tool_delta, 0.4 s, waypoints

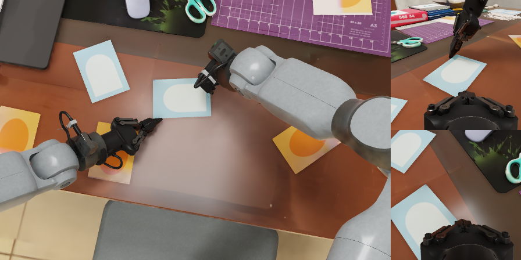R 12 1292 438, -35 90 27, 61 0 79, 2. L -85 1294 327, 73 48 49, 56 -1 -83, 3. Camera 1301, 0 97 23, 100 0 0

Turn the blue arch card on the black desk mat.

R480498493502515497501 L497479498498499502501
